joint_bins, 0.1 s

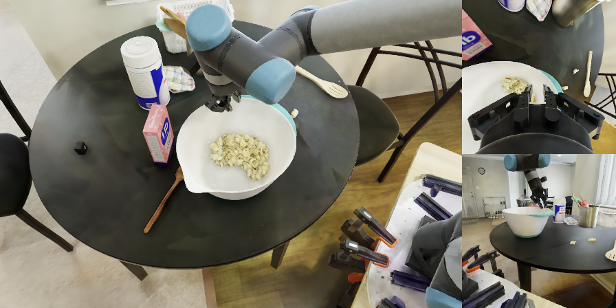R joints -185 -72 104 -130 -110 1, 594 -4 185, 9 -36 -93, -15 -93 34, 24. Camera 273 446 732, 34 -47 -82, -81 -58 0

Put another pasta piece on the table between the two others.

136 135 128 124 127 135 72
